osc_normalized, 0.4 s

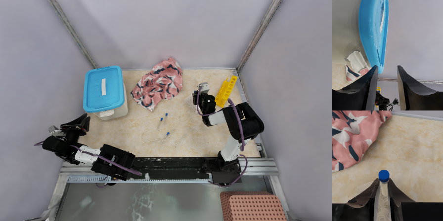R 433 -187 104, 96 24 -16, 24 -97 -2, 11. L 216 423 215, 100 4 -7, 7 -1 100, 28. Camera -108 -23 859, 48 3 -87, 0 -100 -3

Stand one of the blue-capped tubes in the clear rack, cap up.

[-0.001, 0.005, -0.069, -0.007, 0.012, 0.001, 1.00, 0.000, 0.000, 0.000, 0.000, 0.000, 0.000, 0.36]
